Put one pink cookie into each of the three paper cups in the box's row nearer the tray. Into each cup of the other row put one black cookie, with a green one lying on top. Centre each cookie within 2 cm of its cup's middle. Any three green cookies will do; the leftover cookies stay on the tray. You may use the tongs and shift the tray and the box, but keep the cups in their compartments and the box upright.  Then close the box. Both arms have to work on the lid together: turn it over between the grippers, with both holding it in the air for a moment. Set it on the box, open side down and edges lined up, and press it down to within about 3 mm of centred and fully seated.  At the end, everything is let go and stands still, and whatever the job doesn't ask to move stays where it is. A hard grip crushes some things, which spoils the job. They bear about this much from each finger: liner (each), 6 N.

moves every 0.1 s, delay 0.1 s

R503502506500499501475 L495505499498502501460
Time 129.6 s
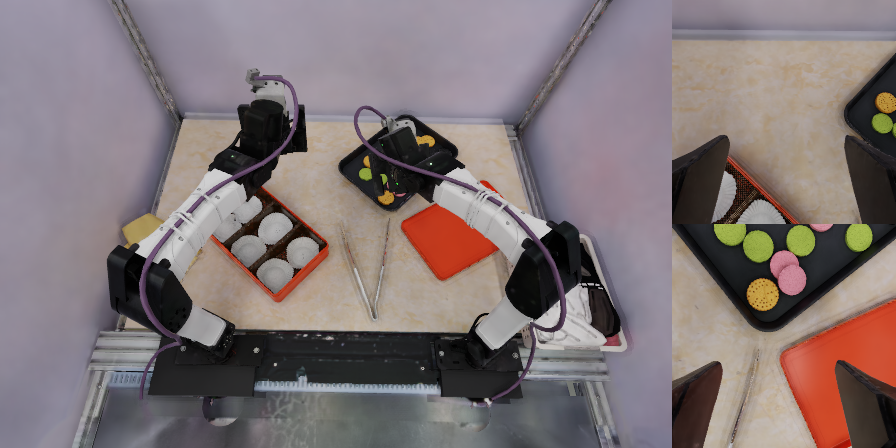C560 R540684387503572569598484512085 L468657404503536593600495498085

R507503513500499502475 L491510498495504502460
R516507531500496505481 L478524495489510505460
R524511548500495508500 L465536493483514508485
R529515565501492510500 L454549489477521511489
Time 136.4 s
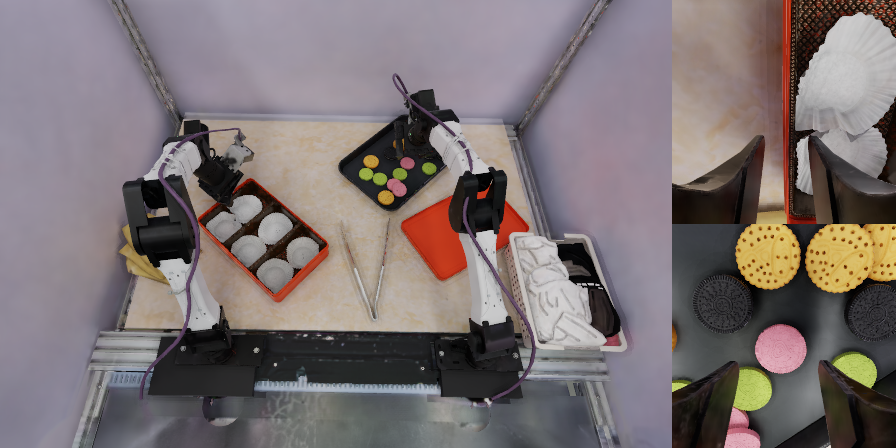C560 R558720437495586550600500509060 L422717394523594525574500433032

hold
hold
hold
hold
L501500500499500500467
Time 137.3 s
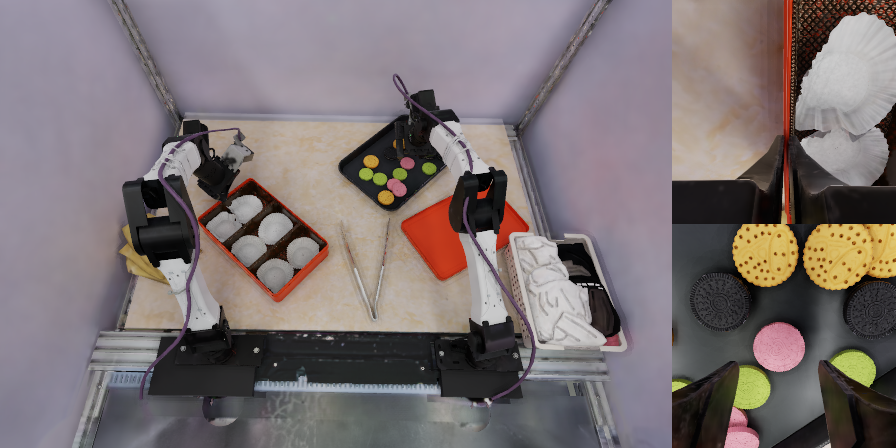C560 R558720437495587550600500509060 L422717394523594526574500433003

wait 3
L502500500
L503500500
L510499502499504500497
L517499504499507500497
R499501500 L530499508499512500497
R499503501 L541499511500516500497
R500507501 L551498512500520500497
R500511502 L555498512500522499497
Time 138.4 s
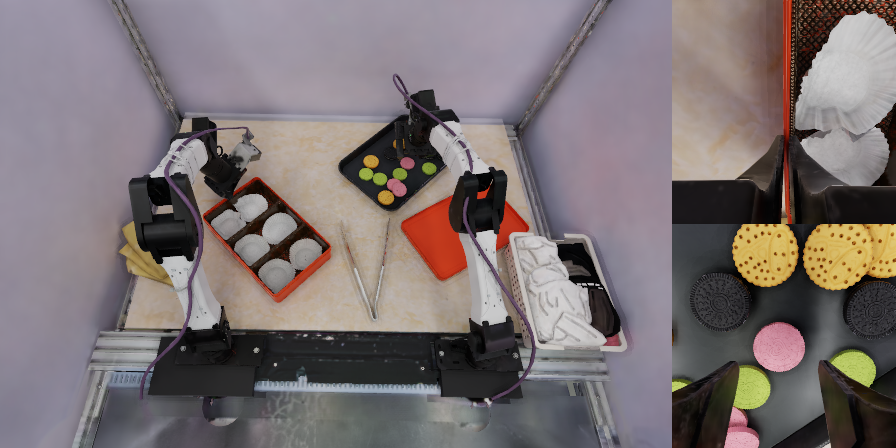C560 R558720437495587550600500509060 L428717397524594524569500427003

R500516502 L554498509499522499497
R500521501 L553498506499522499497
R500524499 L553498500499521499497
R500525499 L554498495499521499497
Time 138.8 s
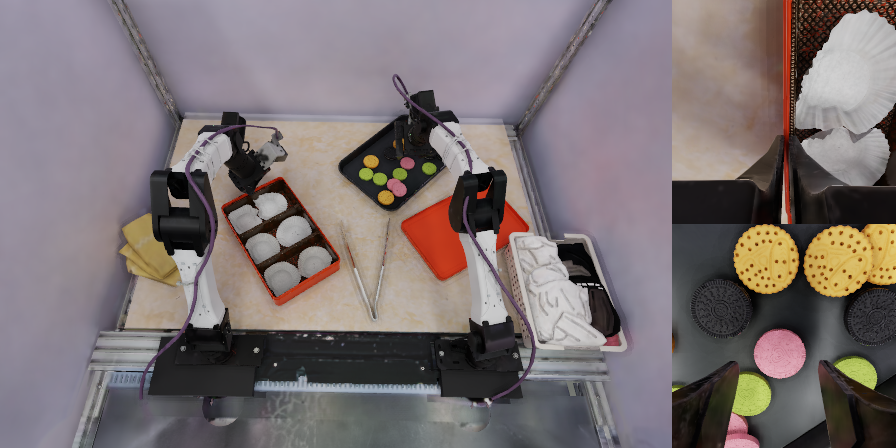C560 R558722438495586551600500509060 L445717401528594518552501414003

R500522499 L555498492499521499497
R500518500 L555498492499521498497
R500515499 L551497492499519498497
R501512499 L547497493499517498497
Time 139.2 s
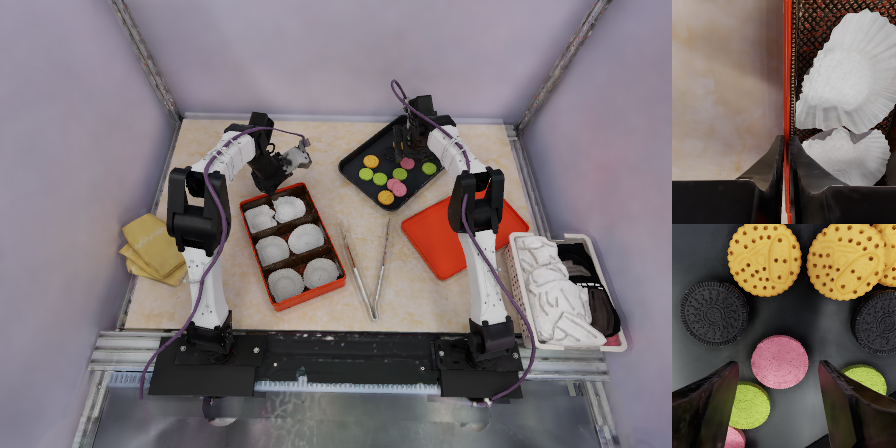C560 R558725438495586551600500509060 L460717399530595512535501406003

R501511498 L536498494499513498497
R501511497 L528498495499510498497
R501511497 L519498496499507498497
R501511497 L515498496499506498497
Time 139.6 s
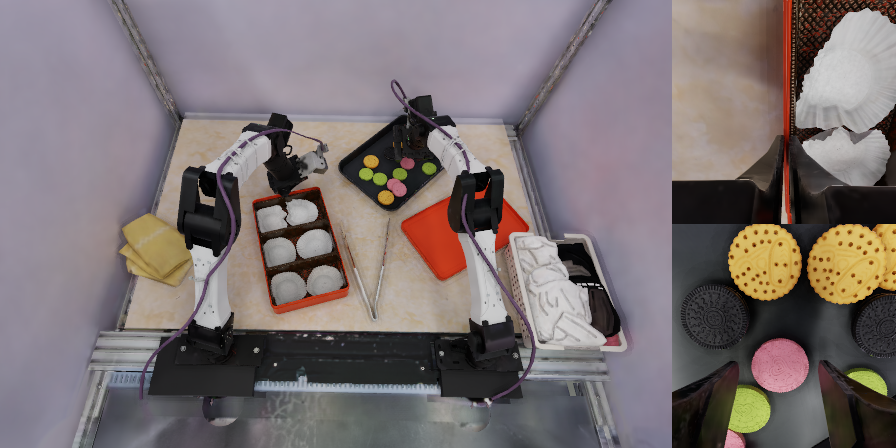C560 R558725438495586551600500509060 L467717398531595509527501404003

R501509497 L513497497499505498497
R501506499 L512497497499505498497
R500503499 L512497497499504498497
L511497497499504498497
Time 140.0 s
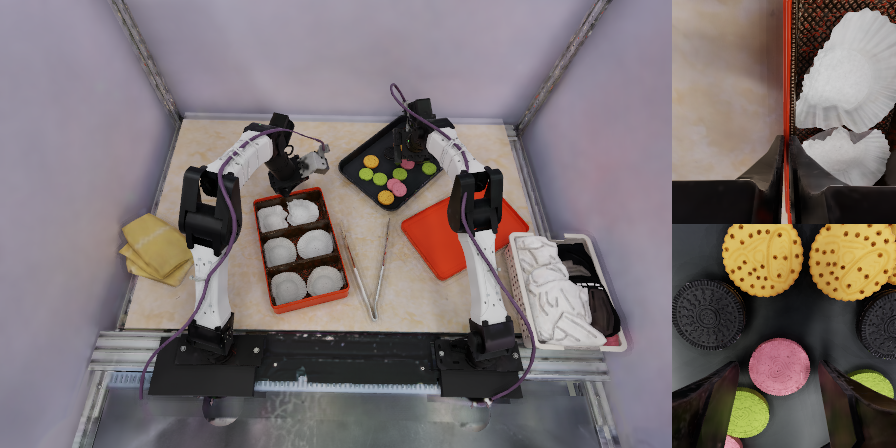C560 R558727438495586550600500509060 L467717398531595509526500403003

L511498497500504498497
L510498497500504498497
L507498497500503498497
L504498498
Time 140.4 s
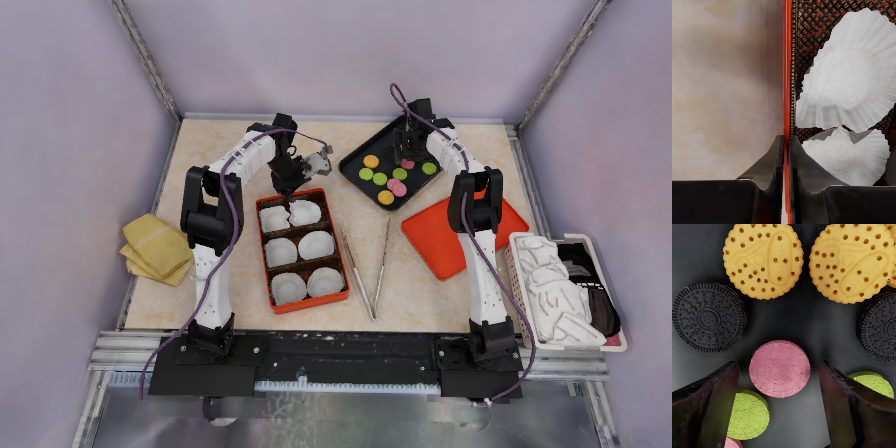C560 R558727438495586551600500509060 L469717398532595508523500403003

L501498499
L501498500
R501501499 L501498500
L501498500
L501498500
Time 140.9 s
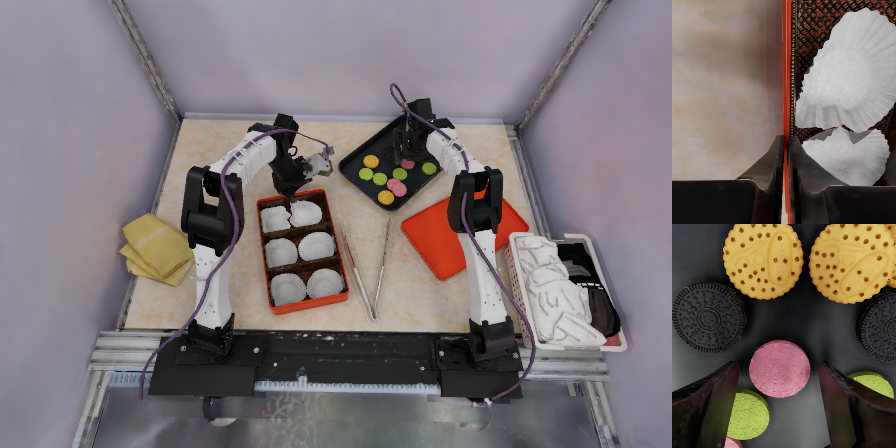C560 R558727438495586551600500509060 L470717397532594507522500402003

L501498500
hold
hold
hold
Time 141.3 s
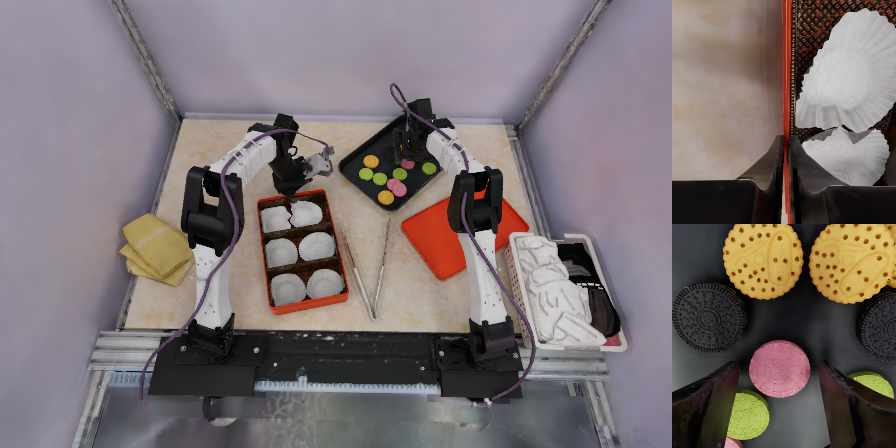C560 R558727438495586551600500509060 L470717397533594507521499402003

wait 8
R501501499499500500473 L499499500500499500527
R501501499499500500473 L500499500500499500527
R500500499499500501481 L499499500500499501523
R498501499499500501490 L497499501
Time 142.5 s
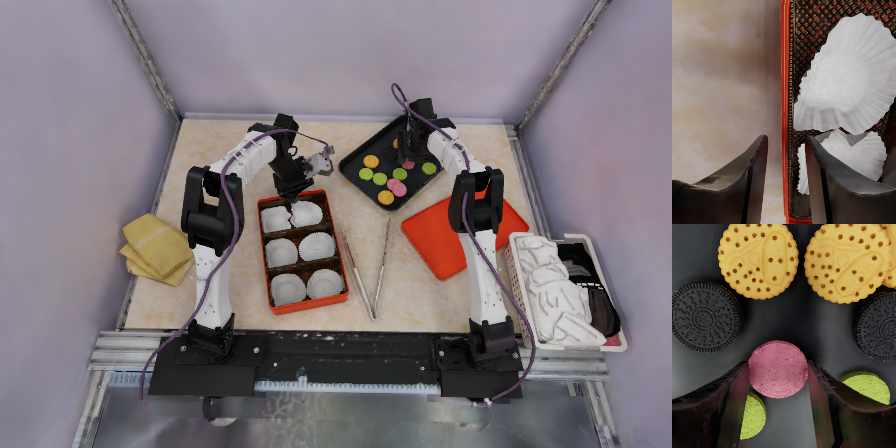C560 R558727438495586550600500509043 L471717397535594506522498402029

R498501499499500500490 L496499501
R498500499500500500491 L496499502
L496499502
R499501499 L496498502
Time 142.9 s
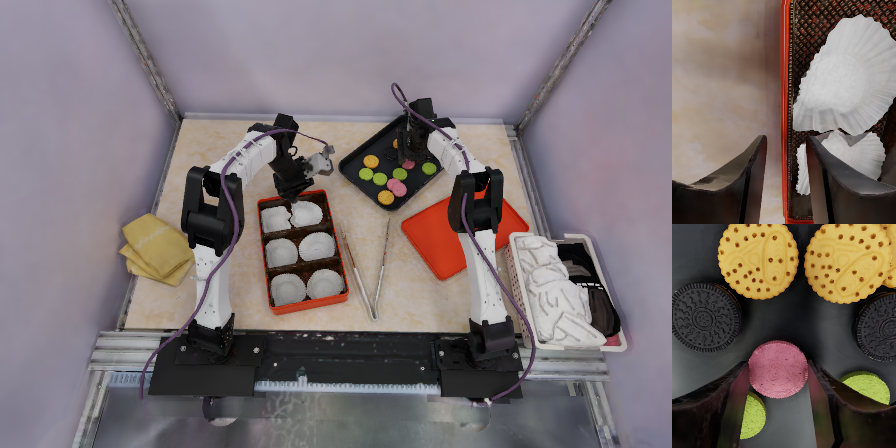C560 R558727438495586550600500509043 L471717397535594506522498402029

R498501499 L496497501
R499495499 L497486501
R499488499 L498476501
R499471498502500500490 L494459496503498497500
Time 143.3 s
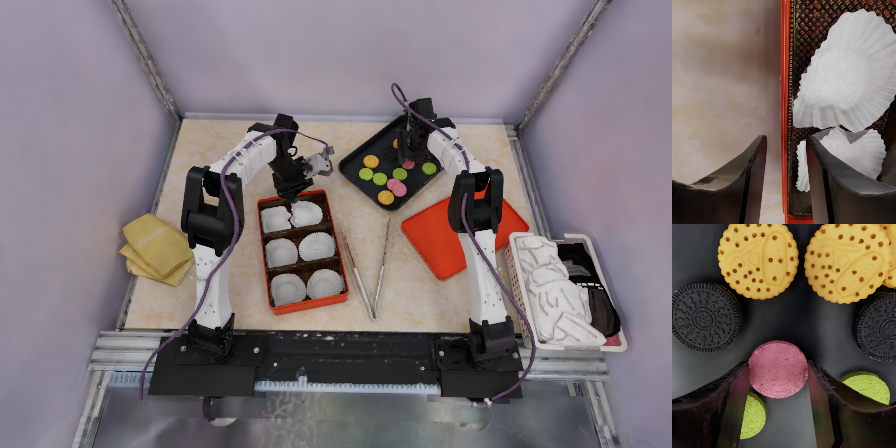C560 R558727438495586550600500509043 L470716397533594506522498403029

R498454497504499501490 L490448489504496494500
R489434492505496501490 L479442472507492487500
R480415488507493501490 L469443458509488480500
R461401483510487502490 L458451446510485473500
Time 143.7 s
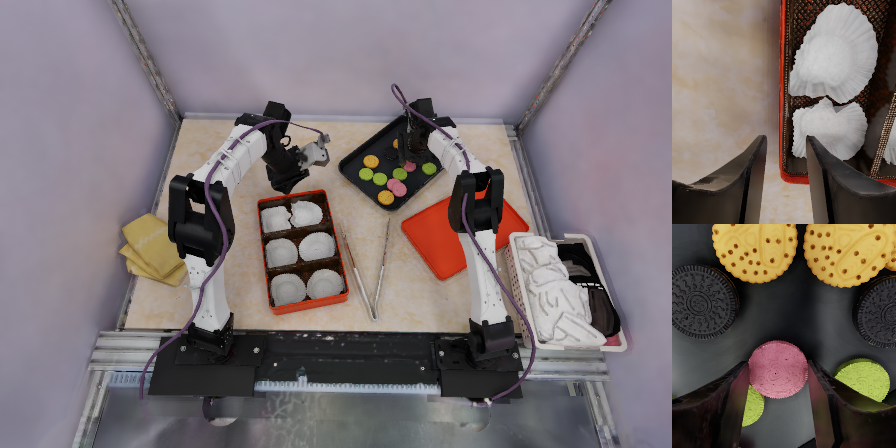C560 R559727434496589545600500509043 L467701392537592513526504403029

R443391479513482503490 L458453449514483469500
R426400471514476504490 L463454453517483466500
R419416464512473505490 L466455454518484465500
R418439457509471504490 L469455454518486464500
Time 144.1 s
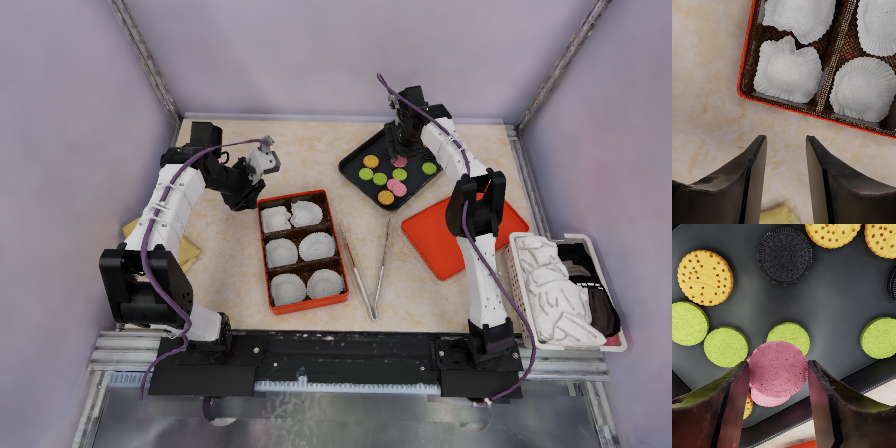C560 R544709426489588546597500524043 L449686373553577535548507413029

R420460452506471503490 L469455453518488464500
R422472451505471502490 L479463459514493469500
R421474452505470503490 L489472465511498473500
R420469454506470504490 L502483476507503478500
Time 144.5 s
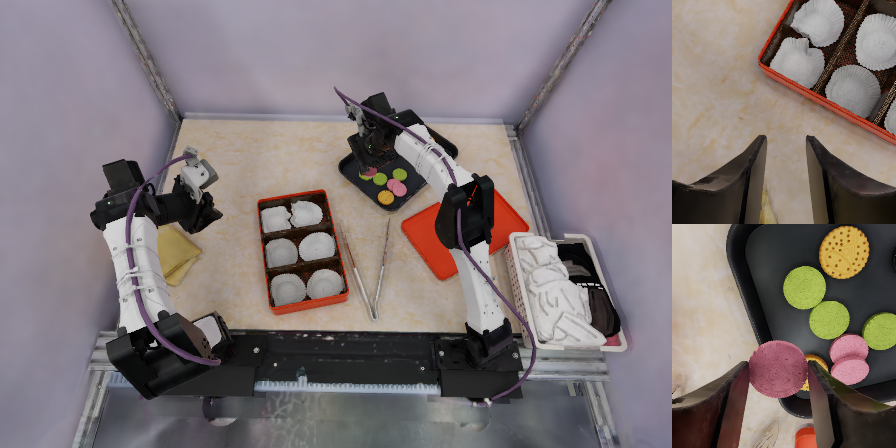C560 R518706409476589537584501554043 L433672357560551561569507428029

R419465455507470505490 L505487483505504482500
R421473456506471505490 L506489492505504487500
R421483459506472506490 L506490497505504490500
R433502465503476504490 L505490501505503492500
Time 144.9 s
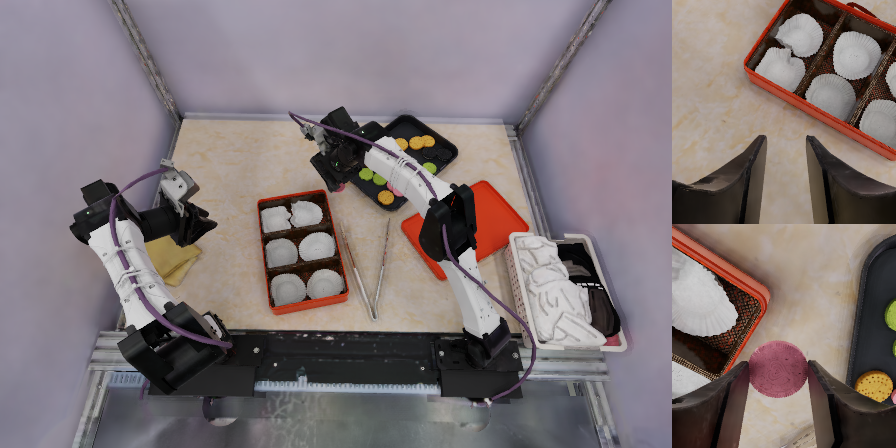C560 R497702396465588531568501573043 L433671352565544561568501427029

R446515470501480501490 L503491503504502493500
R462510482502486502490 L501492504503501494500
R473499492503491503490 L500493505503501494500
R481486498505494505490 L500494505502501495500
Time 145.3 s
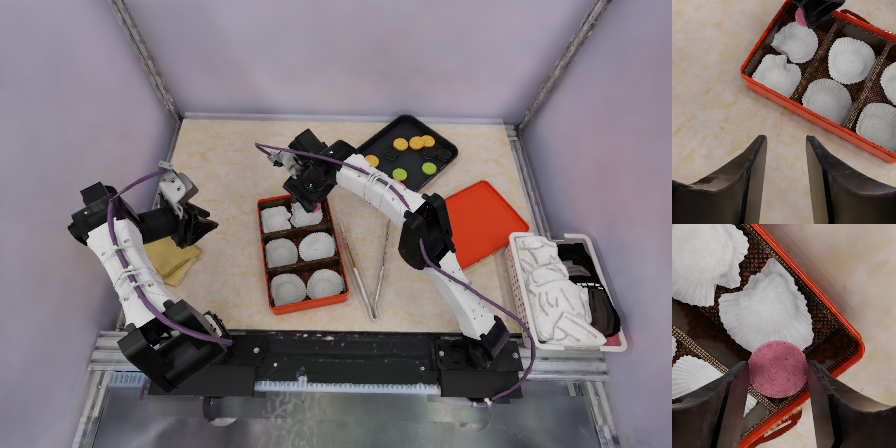C560 R483712385463590521554502584043 L434669352568541561567501425029

R483480502506495506490 L501496503502501497500
R484480502505496506490 L501497501
R484480502505496506490 L501498500
R484480502505497507490
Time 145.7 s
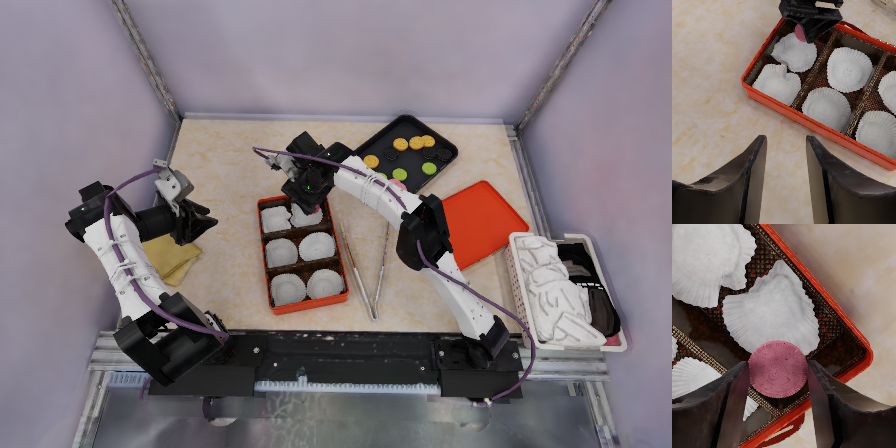C560 R482712385463590521552502585043 L434668353570537561566500425029

R485481500505497506490
R486482500504497506490
R486482501504497506490
R488483503504498506490
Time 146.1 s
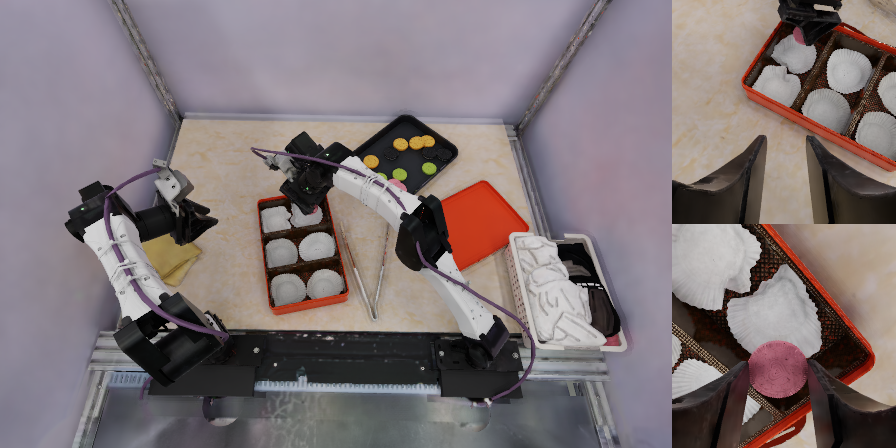C560 R481712384462590521551502586043 L434668353570537561566501425029

R492483505504499505490
R495487505504500504490
R498488504503500503490
R499489503
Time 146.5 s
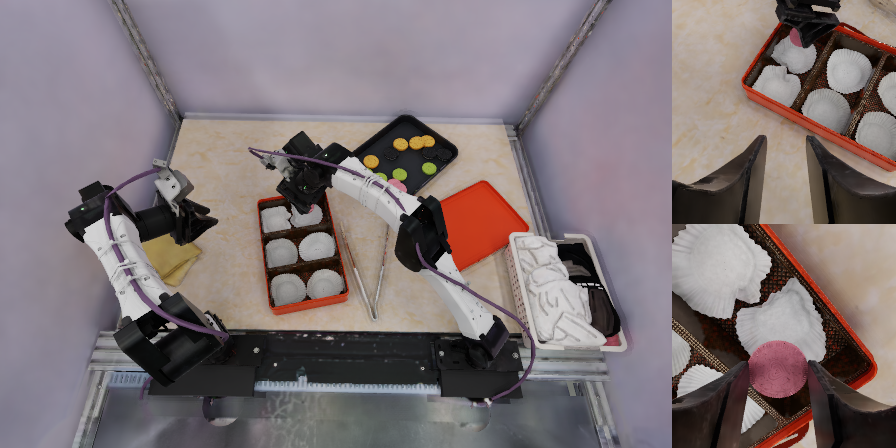C560 R478711385458588522549502587043 L434668353570537561566501425029

R502490501
R503492500
R503495499
R503502499
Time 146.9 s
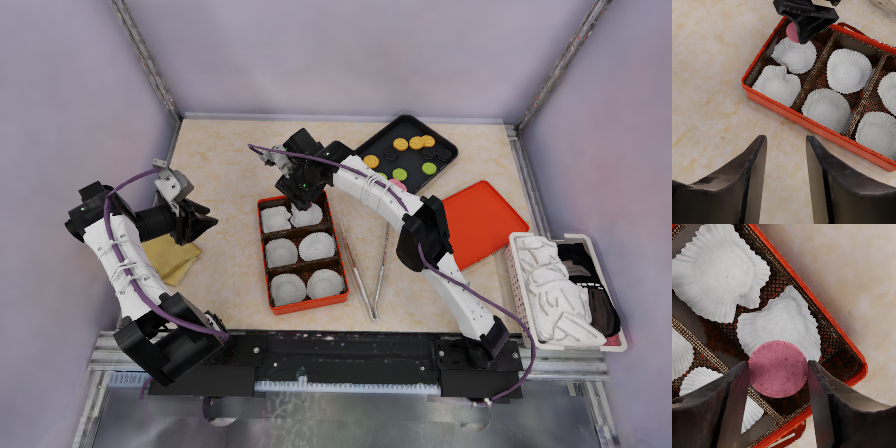C560 R477706386456586524549500587043 L434668353570537561566501425029

R503508498498501498490
R503510498498501497490
R503509499498501498490
R502508499
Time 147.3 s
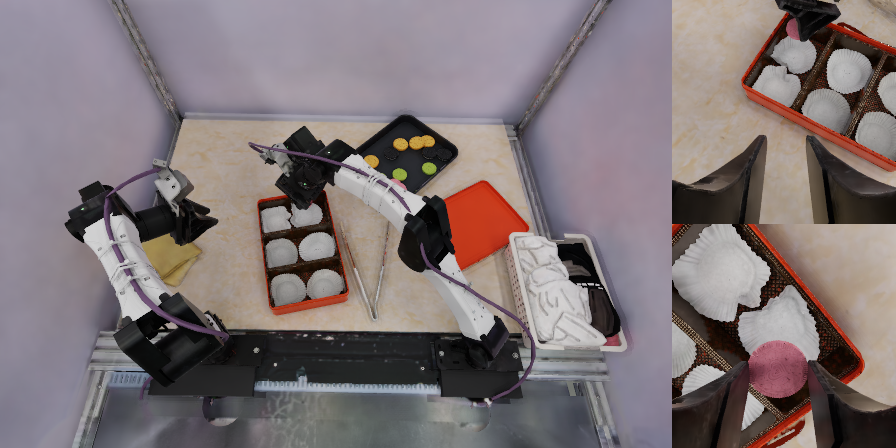C560 R478706386456586524549500587043 L434668353570537561566501425029

R502508499
R502508499
R502508499
R502508499
R502507499
R502507500
R501507500
R501506501
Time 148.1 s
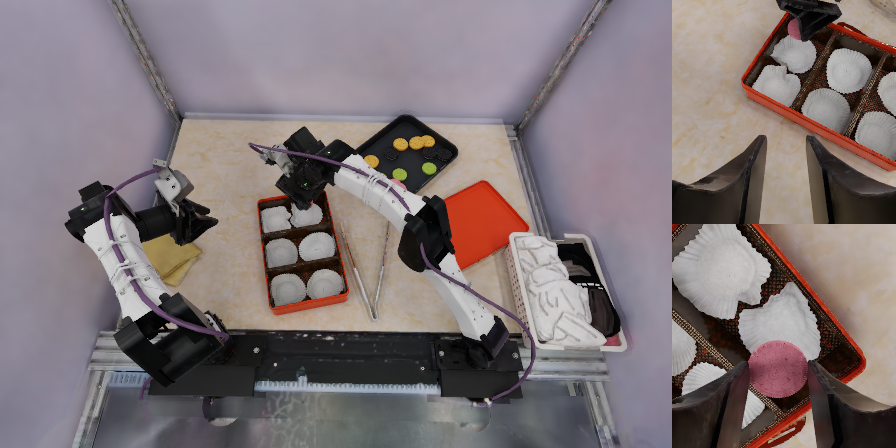C560 R478706385456587524549501587043 L434668353570537561566500425029

R501504501
hold
R499504501
R499509502
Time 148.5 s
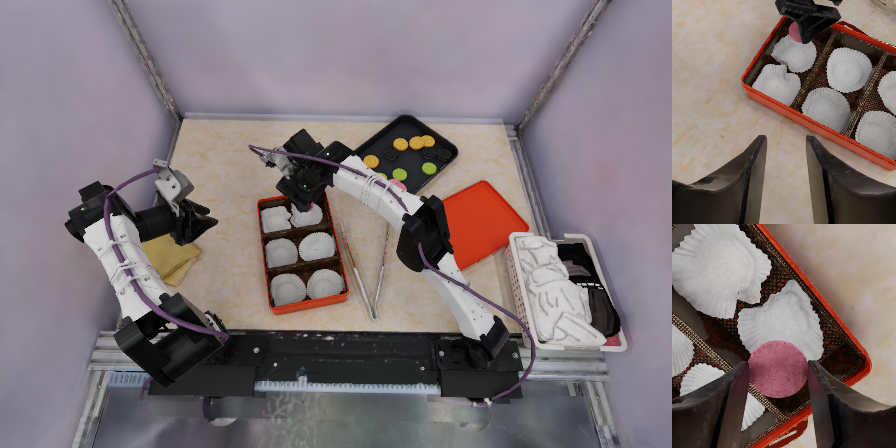C560 R478708385458588523549501587043 L434668353570538561566500425029

R498520502501500499490
R497527503
R494526504
R493523505
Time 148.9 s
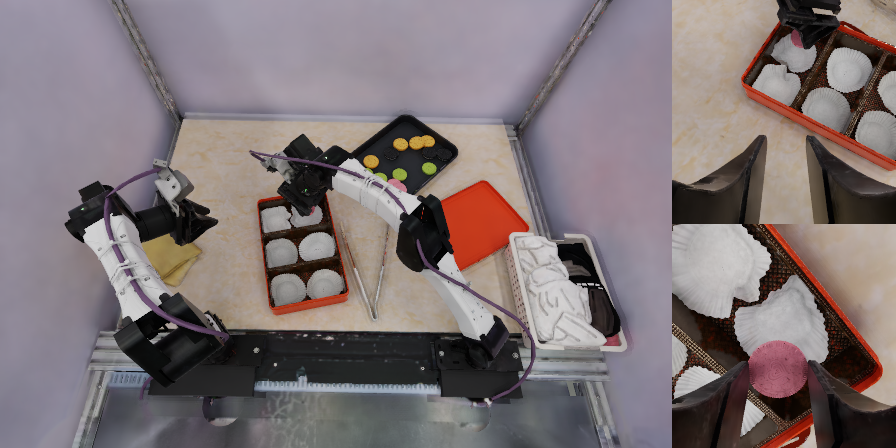C560 R479715384459589521549502587043 L434668353570538561566500425029

R493521505
R493517505502500501490
R493514504
R494512504
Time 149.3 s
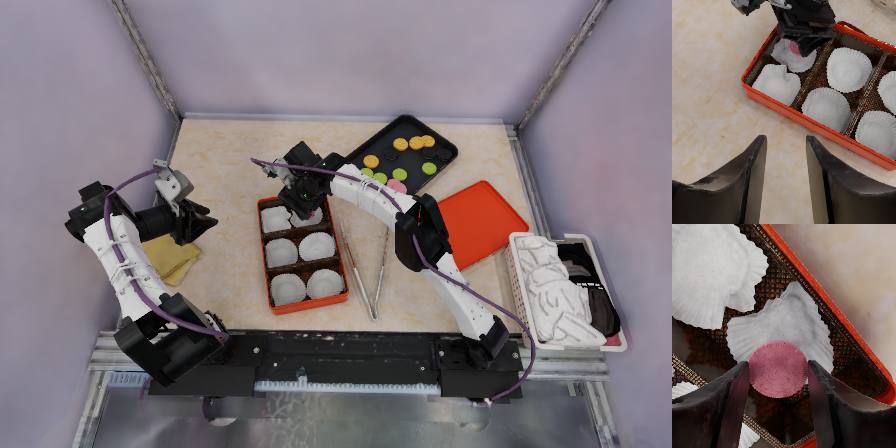C560 R479720385460589521549502587043 L434668353570538561566500425029

R494509503
R494508503
R495508503
R496509502
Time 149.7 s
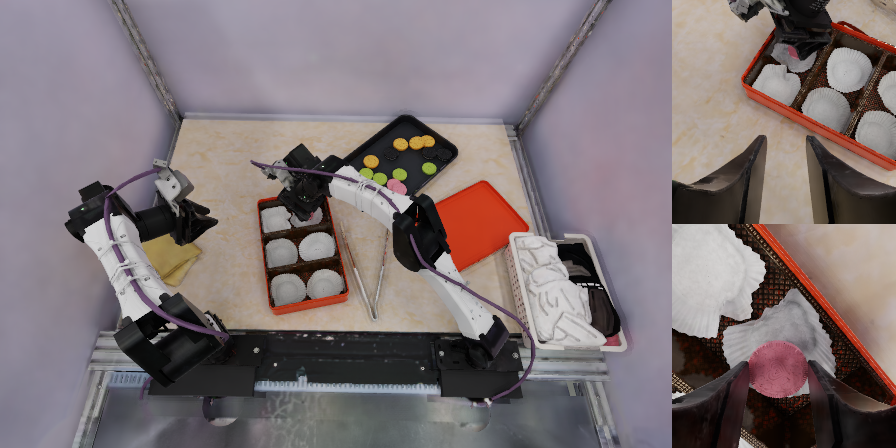C560 R478722385460589522550501587043 L434668353570538561566500425029

R496510501
R496509501
R497508501
R497507501
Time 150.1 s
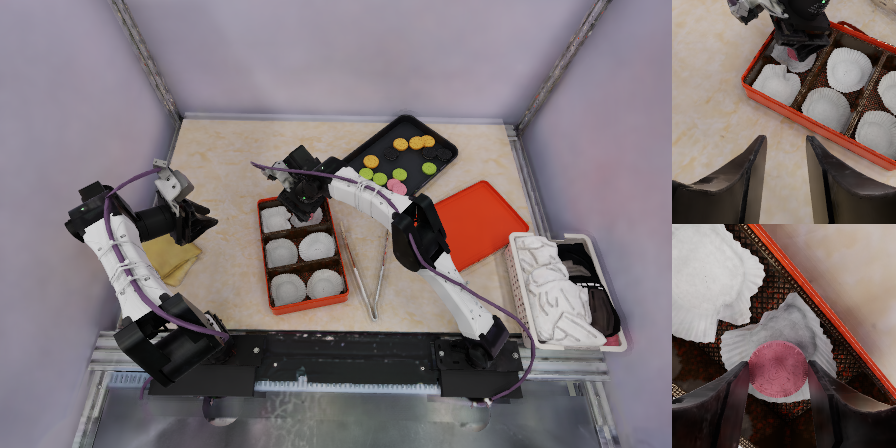C560 R478723386459589522550501587043 L434668353570538561566500425029

R497505500
R497505500
R497505500
R498504500
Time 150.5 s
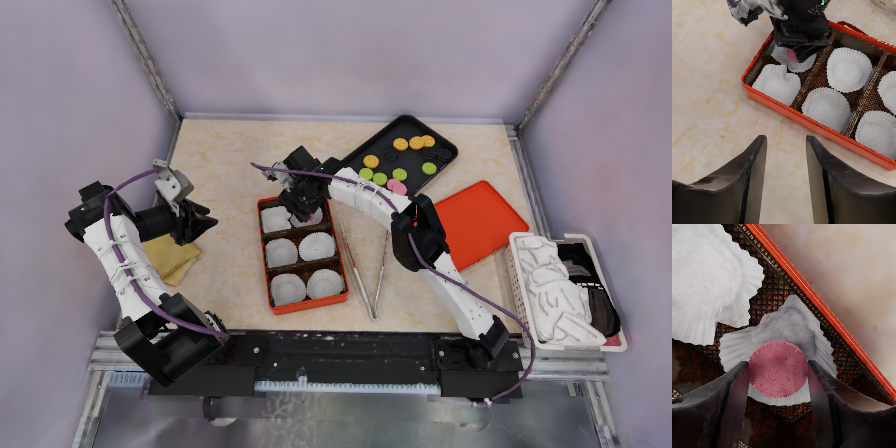C560 R478724386460589522550501587043 L434668353570538561566500425029

R497501500
R497500500
R498499499
R498499499
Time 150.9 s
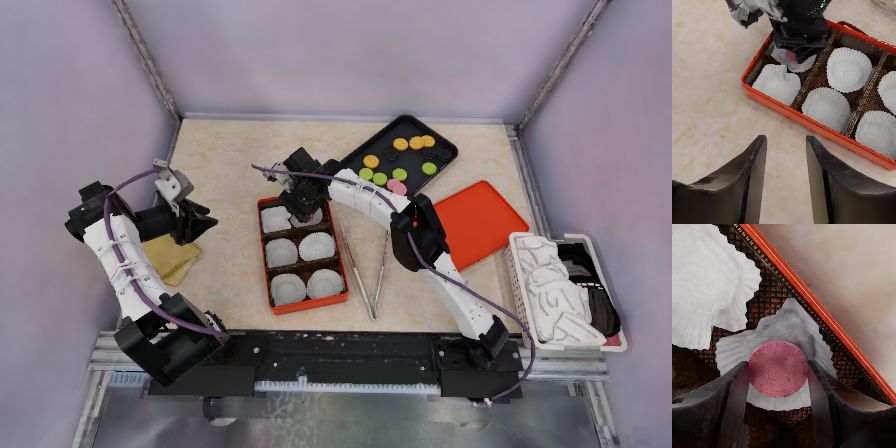C560 R477725386459588523550500587043 L434668353570538561566500425029

R499499498
hold
hold
hold
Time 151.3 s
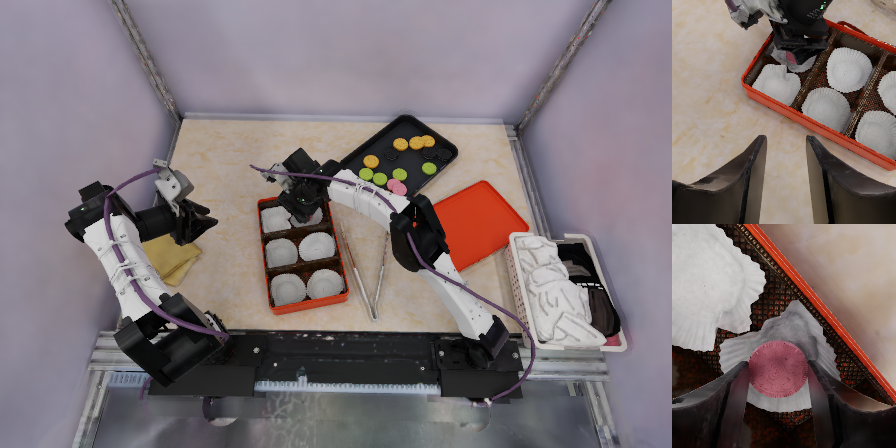C560 R477725386459588523549500587043 L434668353570538561566500425029

hold
R501499500500500500514
R501500500500500500507
R501500500500500500505
hold
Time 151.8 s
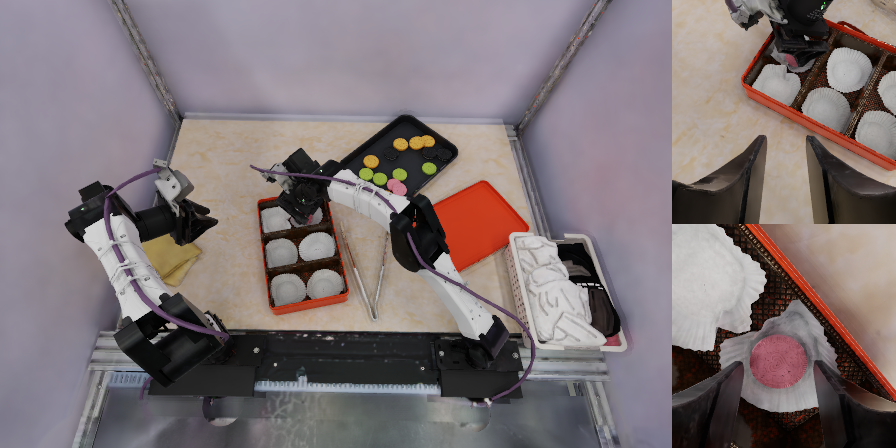C560 R477725385459589523549501587050 L434668353570538561566500425029

R500498501
R500497501
R500497501
R499495501
R499493501
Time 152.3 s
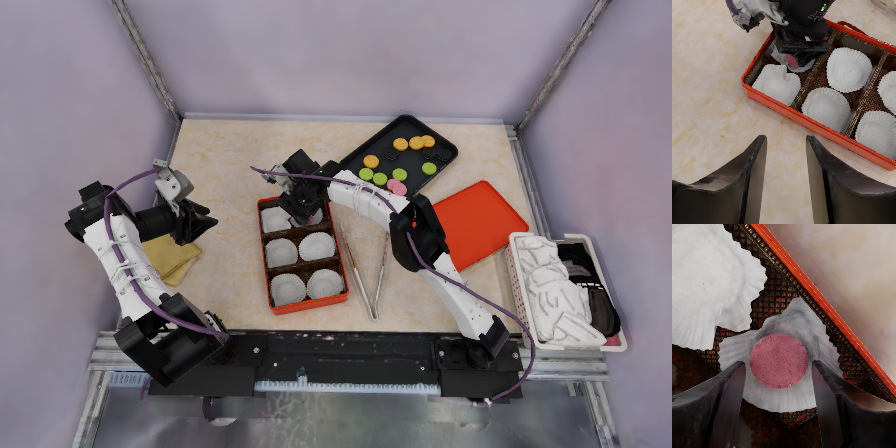C560 R477726385460589522549501587050 L434668353570538561566500425029

R500479501
R502466500502500502500
R506444500502501504500
R508422500504501506500
R521409508505508507500
R531403516506514508500
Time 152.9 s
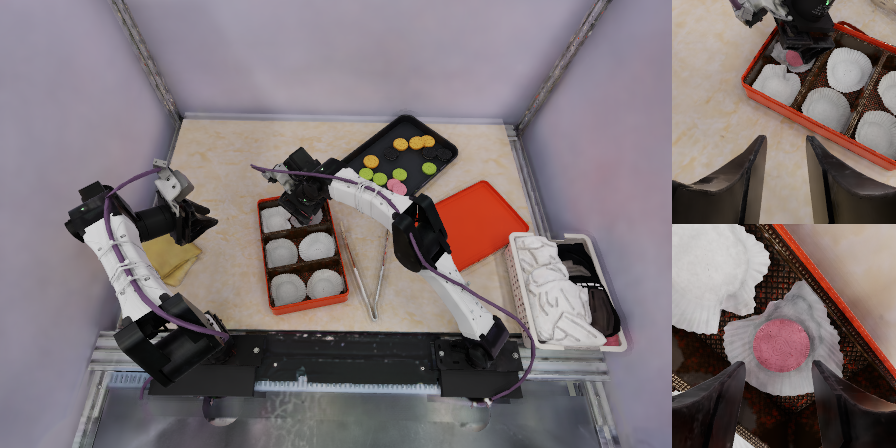C560 R479721384461589521550501587050 L434668353570538561566500425029

R553421527505525506500
R571446535503534503500
R586477537499541500500
R587495537499545499500
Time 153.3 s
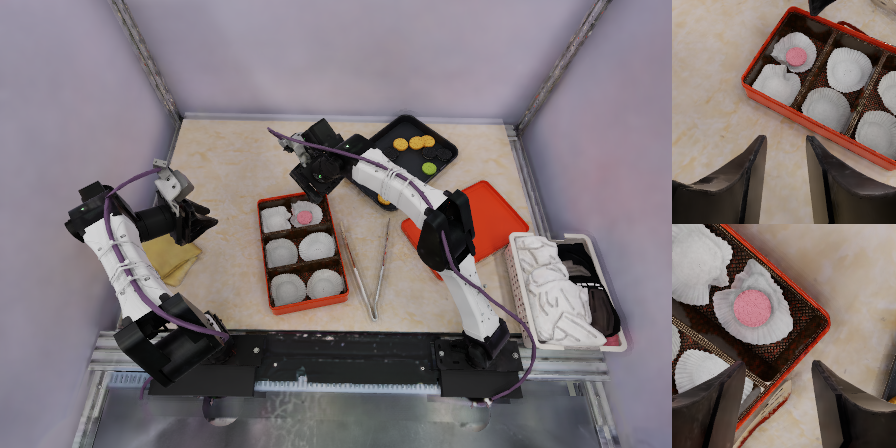C560 R495700391463586534569501572050 L434668353570538561566500425029

R581505535500545500500
R576504534502545501500
R573501535504545502500
R573499536506545502500
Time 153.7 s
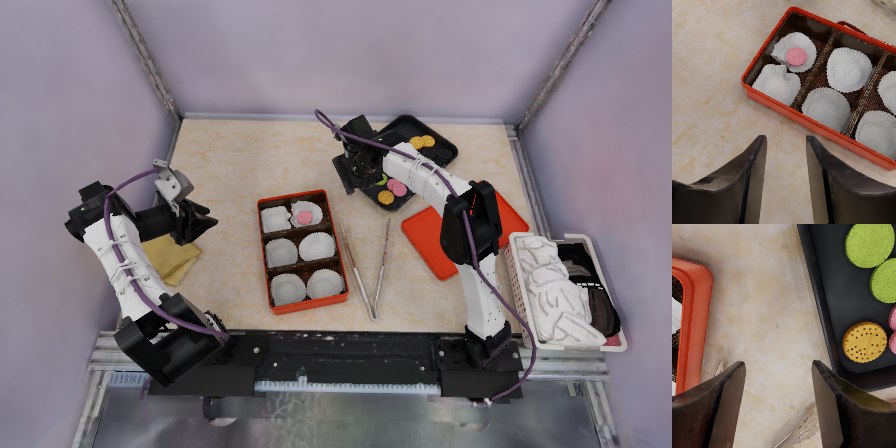C560 R520709398484590540593500537050 L434668353570538561566500425029

R572505535506540502500
R572513534506535501500
R559516528506525501500
R546516524507517501500
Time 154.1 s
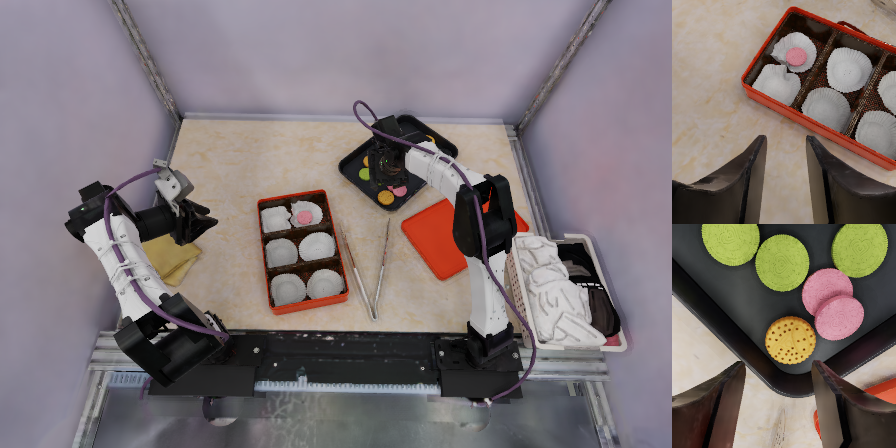C560 R538716405498590543600499506050 L434668353570538561566500425029

R529510520507509501500
R517505516506505501500
R510499514505502501500
R509498511504502501500
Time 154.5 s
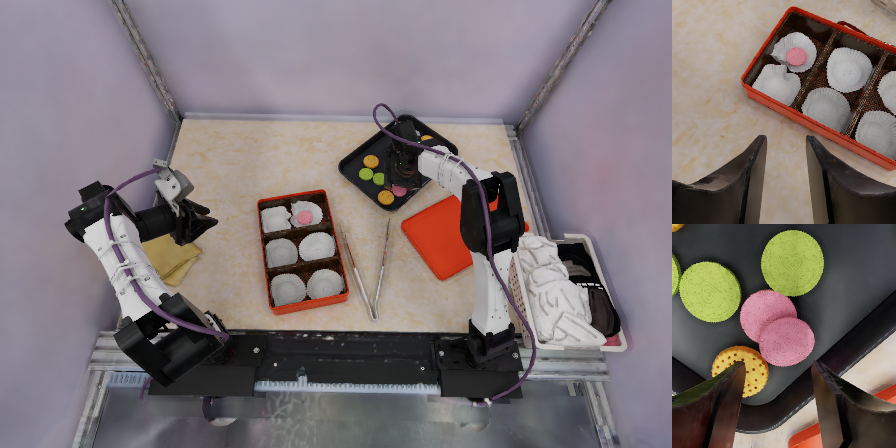C560 R547721410502588547600500496050 L434668353570538561566500425029

R508499507
R509500504
R508498504
R507499503
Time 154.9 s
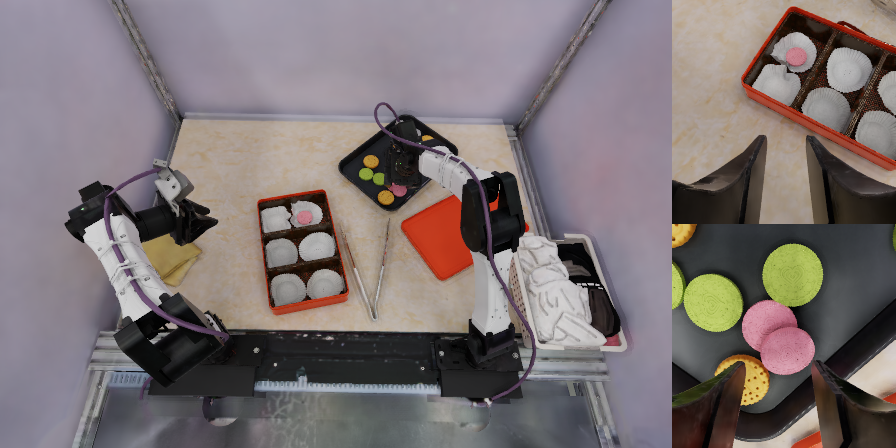C560 R548721411502588548600501495050 L434668353570538561566500425029

R507498503
R507498502
R506498502
R504498501
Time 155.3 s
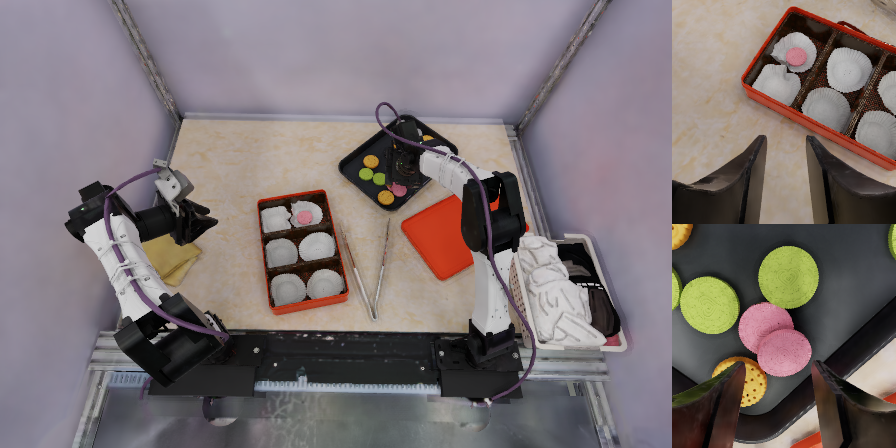C560 R549721411502588548600501494050 L434668353570538561566500425029

R501498501
hold
hold
hold
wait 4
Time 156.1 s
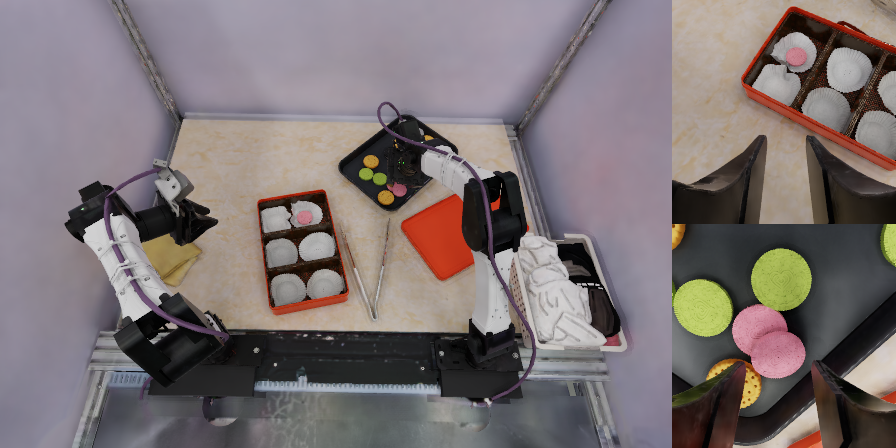C560 R550721411503588548600500494050 L434668353570538561566500425029

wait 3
R499502501500500500514
R499506501500500500514
R498509502501500500511
R498513502
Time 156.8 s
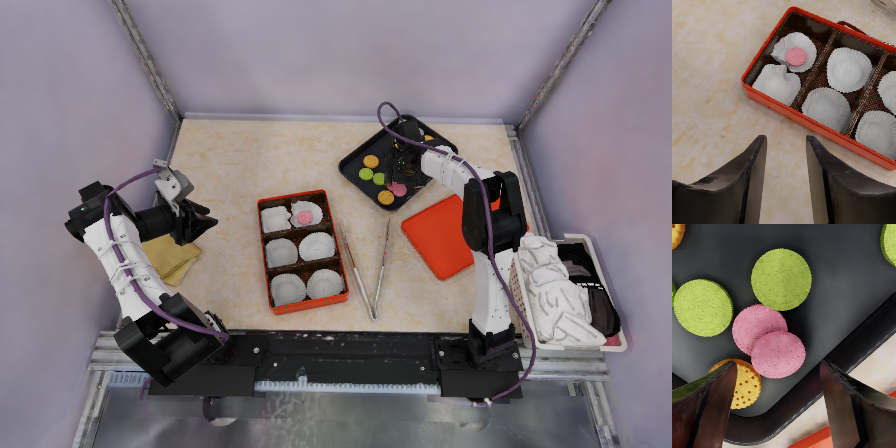C560 R549721412502587548600501494063 L434668353570538561566500425029

R498516502
R499517500
R499518500
R499521499
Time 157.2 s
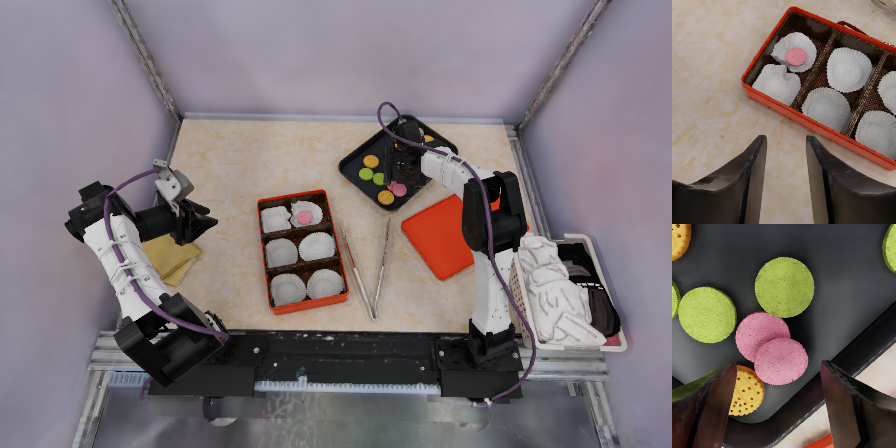C560 R549722413502586550600501494063 L434668353570538561566500425029

R499523498497500498500
R499524497497500498500
R499523496496500498500
R499521496497500498500
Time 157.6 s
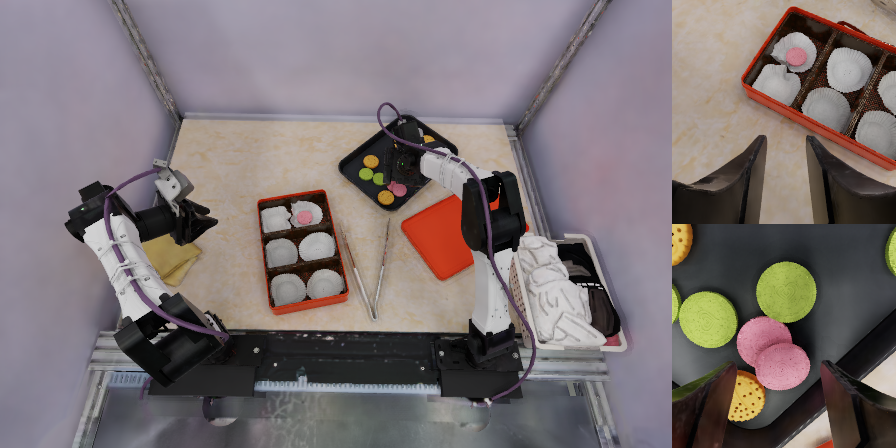C560 R549723413502586551600502494063 L434668353570538561566500425029

R499519496497500498500
R499519496497500498500
R500519496497500498500
R500517495497500498500
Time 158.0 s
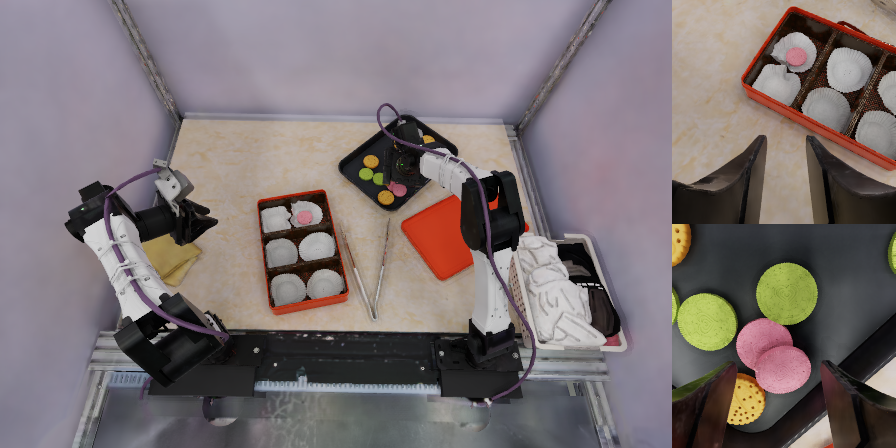C560 R549724414502586551600502494063 L434668353570538561566500425029

R500512496
R499504498
hold
hold
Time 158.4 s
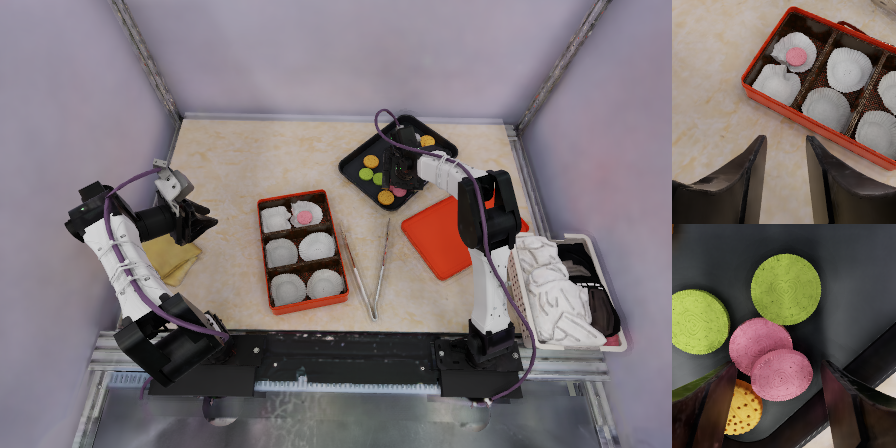C560 R549728412503587549600500494063 L434668353570538561566500425029

hold
hold
R499500498500500500469
R499500496500500501469
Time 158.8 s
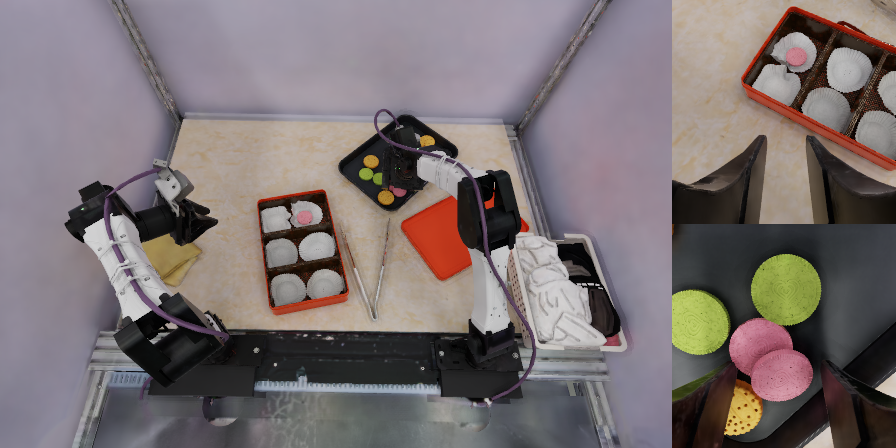C560 R549728413503587549600500494060 L434668353570538561566500425029

R500500496499500500478
R501501495499500500491
R501500495499500500491
R501500495499500500491
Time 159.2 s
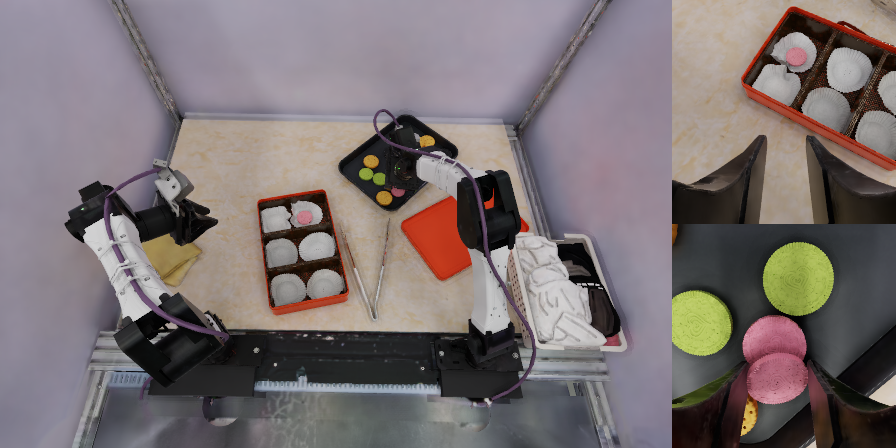C560 R548727413503587550600500494043 L434668353570538561566500425029

R501491495
R501482496
R498463494
R495445491
R484429483499498501490
R472415478502497502490
R458417464504495503490
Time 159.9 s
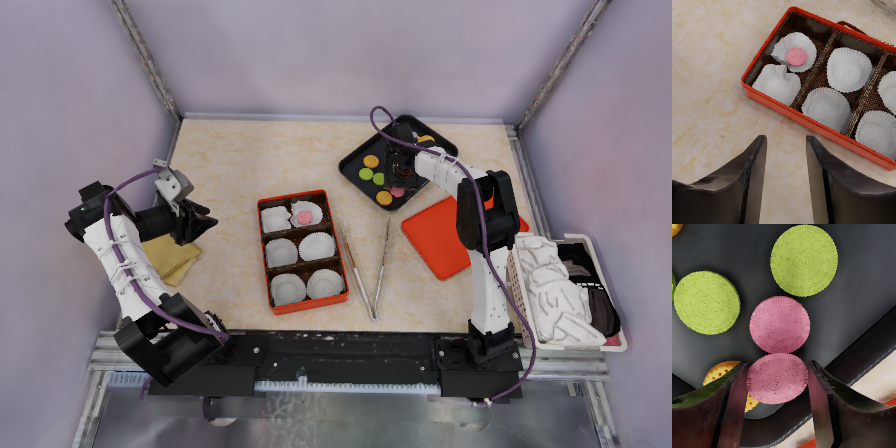C560 R545720409504589545600498497043 L434668353570538561566500425029

R448426452504494503490
R442446442503494502490
R441464437501494502490
R444479435500495501490
